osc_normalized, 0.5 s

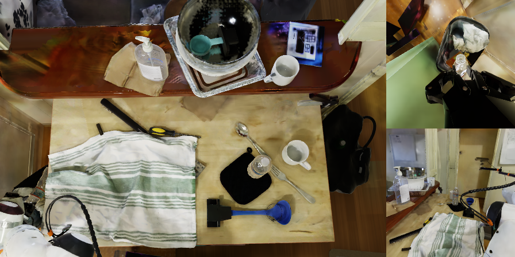R 272 668 -192, 22 -12 -97, 46 89 0, 39. Camera 283 -32 1445, 24 4 -97, 14 -99 0

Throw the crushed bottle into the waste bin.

[0.000, -0.002, -0.003, 0.001, -0.001, -0.005, 0.93]
